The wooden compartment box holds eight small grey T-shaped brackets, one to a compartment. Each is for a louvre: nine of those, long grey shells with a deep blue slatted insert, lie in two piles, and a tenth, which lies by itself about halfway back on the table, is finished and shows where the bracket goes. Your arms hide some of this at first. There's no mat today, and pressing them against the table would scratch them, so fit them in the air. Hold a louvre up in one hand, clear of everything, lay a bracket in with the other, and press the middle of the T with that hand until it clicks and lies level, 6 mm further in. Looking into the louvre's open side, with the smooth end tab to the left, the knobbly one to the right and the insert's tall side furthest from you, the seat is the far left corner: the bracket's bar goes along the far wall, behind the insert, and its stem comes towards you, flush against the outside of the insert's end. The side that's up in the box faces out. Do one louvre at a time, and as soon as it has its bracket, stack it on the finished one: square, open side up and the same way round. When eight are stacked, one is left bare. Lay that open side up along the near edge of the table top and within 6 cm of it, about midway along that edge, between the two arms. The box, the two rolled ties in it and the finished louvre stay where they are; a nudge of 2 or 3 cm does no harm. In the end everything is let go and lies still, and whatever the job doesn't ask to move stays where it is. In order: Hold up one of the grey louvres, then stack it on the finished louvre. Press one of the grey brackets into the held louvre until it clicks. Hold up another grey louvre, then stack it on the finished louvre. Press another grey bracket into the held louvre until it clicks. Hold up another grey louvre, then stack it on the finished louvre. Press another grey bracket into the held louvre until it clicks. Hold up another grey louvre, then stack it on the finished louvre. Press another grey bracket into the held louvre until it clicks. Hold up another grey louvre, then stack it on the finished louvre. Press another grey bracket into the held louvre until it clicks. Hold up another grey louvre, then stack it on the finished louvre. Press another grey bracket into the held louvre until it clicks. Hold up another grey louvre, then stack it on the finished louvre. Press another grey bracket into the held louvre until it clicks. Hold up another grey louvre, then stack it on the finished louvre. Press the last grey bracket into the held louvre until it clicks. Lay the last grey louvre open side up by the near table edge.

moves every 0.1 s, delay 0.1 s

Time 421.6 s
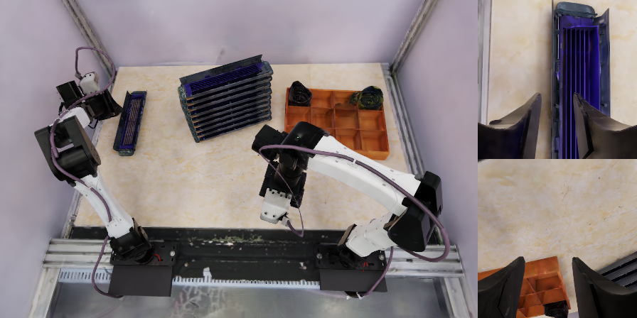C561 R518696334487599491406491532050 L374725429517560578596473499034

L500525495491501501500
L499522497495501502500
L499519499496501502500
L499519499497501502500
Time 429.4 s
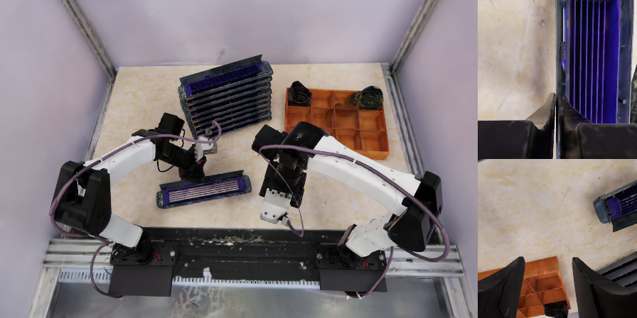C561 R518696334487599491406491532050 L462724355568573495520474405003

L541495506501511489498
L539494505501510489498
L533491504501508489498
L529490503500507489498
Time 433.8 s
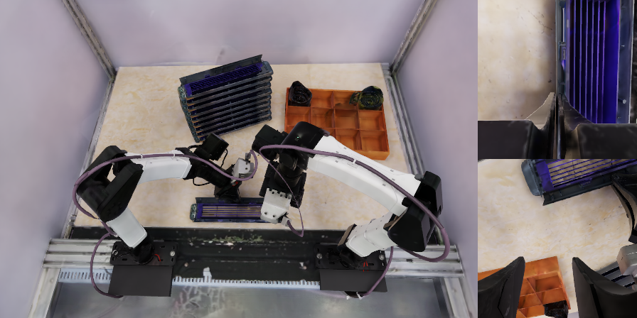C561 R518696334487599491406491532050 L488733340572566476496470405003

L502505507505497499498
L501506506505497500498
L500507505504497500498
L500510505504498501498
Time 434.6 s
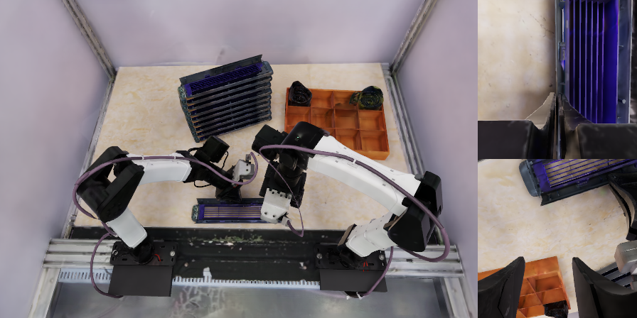C561 R518696334487599491406491532050 L489734340573565479498471404003

L499507504503499501498
L499507504503499501498
L499507504503499501497
L499506503503499501497
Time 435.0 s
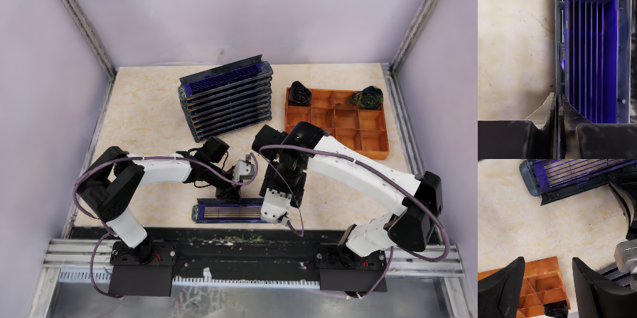C561 R518696334487599491406491532050 L489735340573565480498472404004

L499505503
L498505502
L497505502
L497505501
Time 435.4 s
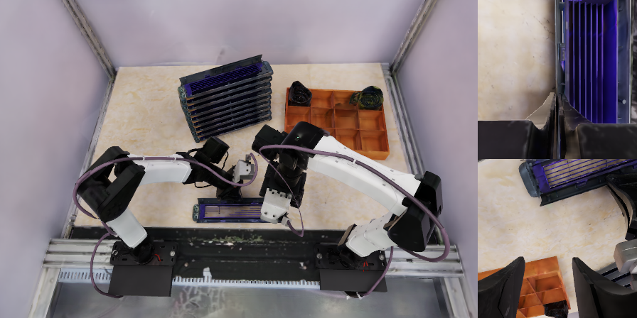C561 R518696334487599491406491532050 L490735341574564481498473404003

L497505501
L497505501
L497504501
L497504501
L497504501
L497505501
L497502500501500502514
L497500500501500502507
L497499500501500502505
L496496497
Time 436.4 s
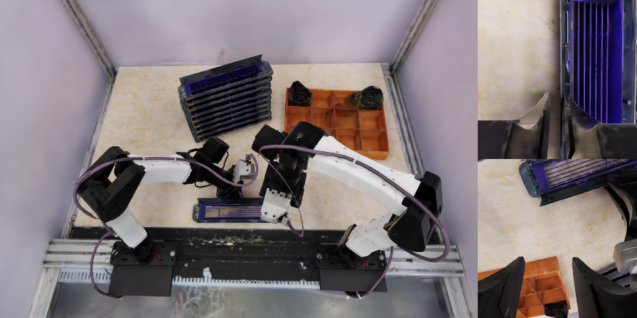C561 R518696334487599491406491532050 L490735342574565483499475403012

L496496497498500502520
L496496497498500502521
L496496496497500502515
L497495495497501501500
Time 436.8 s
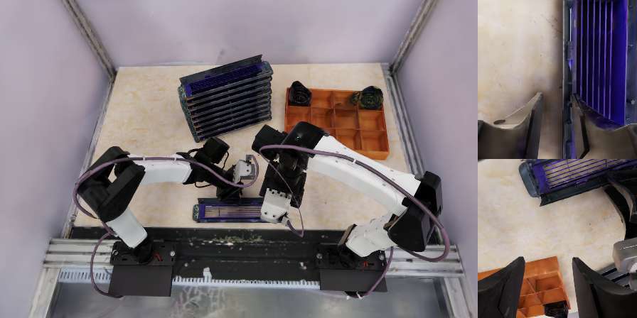C561 R518696334487599491406491532050 L489735342573566484500477403030

L497495495496501501500
L498495495497501501500
L498495495497501501500
L499495496
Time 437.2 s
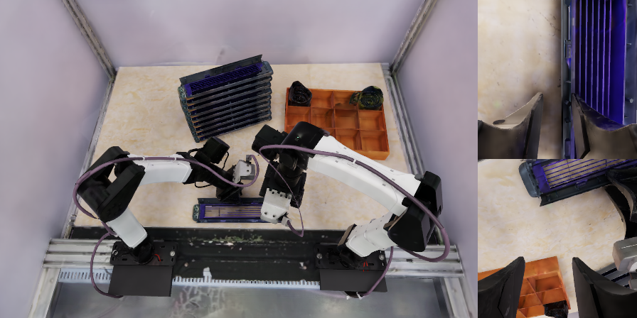C561 R518696334487599491406491532050 L489735342572567483499476403030

L500496498
L502492500
L504487502
L504477503501500497500
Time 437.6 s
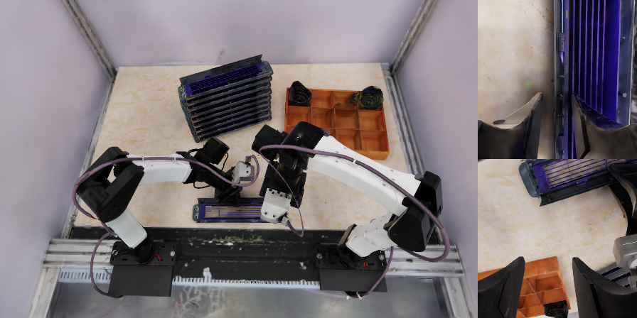C561 R518696334487599491406491532050 L487736340570568480500472404030

L506467506502500496500
L502458509503500495530
L496455509503500495530
L483454509502500496521
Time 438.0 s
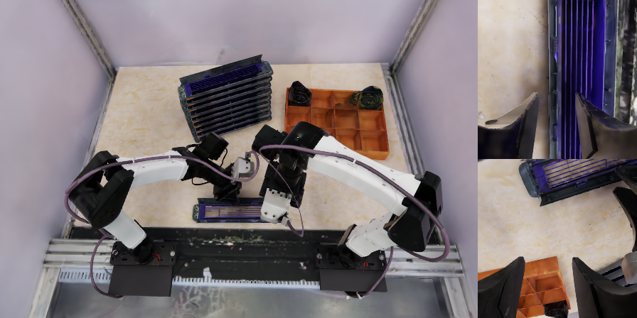C561 R518696334487599491406491532050 L487728340571568481500473404049

L473453509
L469454509
L469456506499503497500
L477467500498504498500
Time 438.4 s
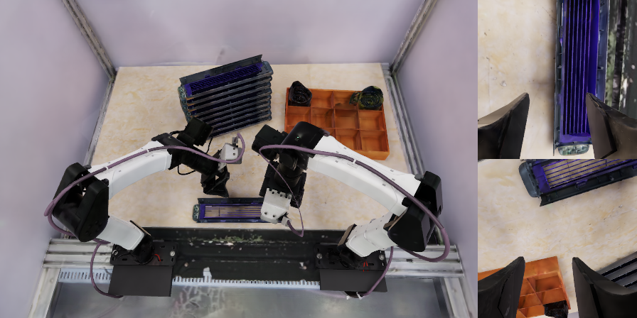C561 R518696334487599491406491532050 L478713345572568485502476403059

L484476497498504498500
L493486495498504497500
L499491497499503496500
L503492500500502495500
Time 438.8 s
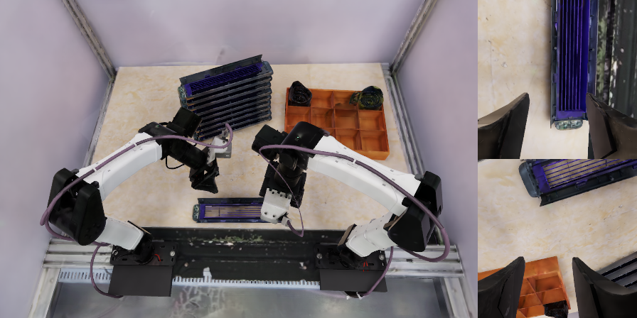C561 R518696334487599491406491532050 L473709344570569481501473404059

L506491503501501495500
L506491504502500495500
L507491505502500494500
L506492505502500495500
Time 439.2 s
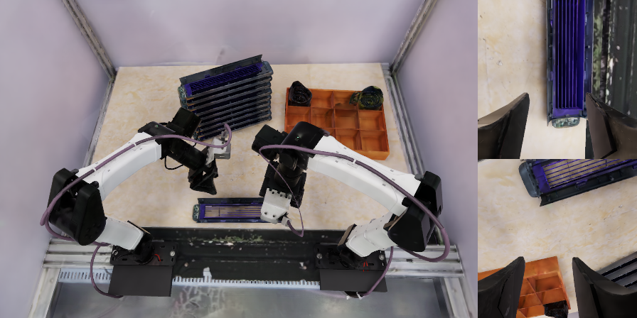C561 R518696334487599491406491532050 L472708343570569480500472404059

L506494506502500496500
L505496506502500497500
L503498504
L501500502
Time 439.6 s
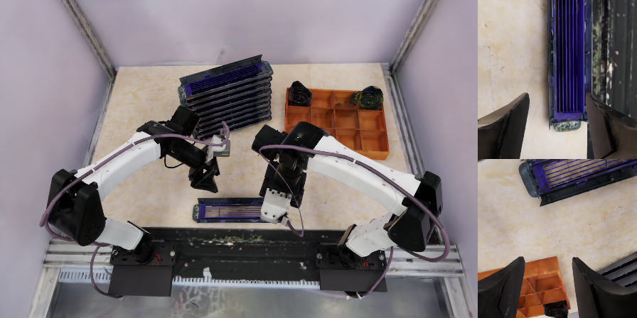C561 R518696334487599491406491532050 L474706344572566480498473404059

hold
hold
hold
hold
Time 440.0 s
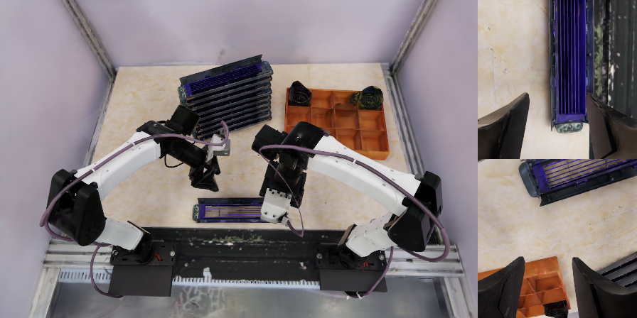C561 R518696334487599491406491532050 L474706345573566481498474403059

hold
hold
hold
hold
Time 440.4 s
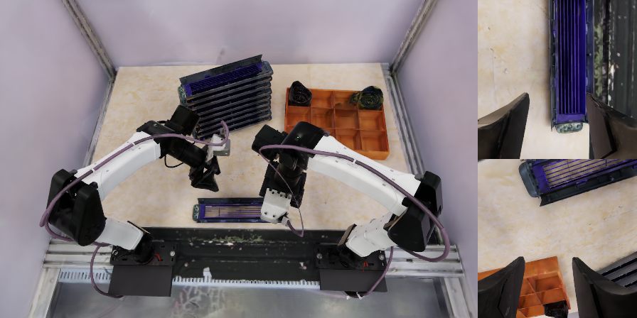C561 R518696334487599491406491532050 L474706345573565481498474403059

hold
hold
hold
hold
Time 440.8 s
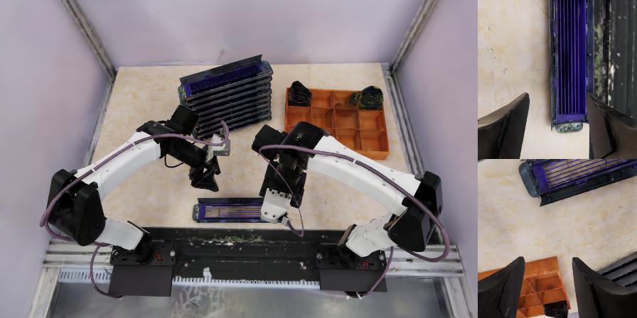C561 R518696334487599491406491532050 L474706345573565481498474403059

hold
hold
hold
hold
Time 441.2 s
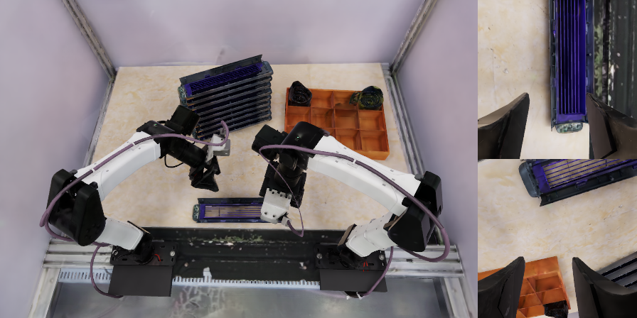C561 R518696334487599491406491532050 L474706345573565481498474403059

done
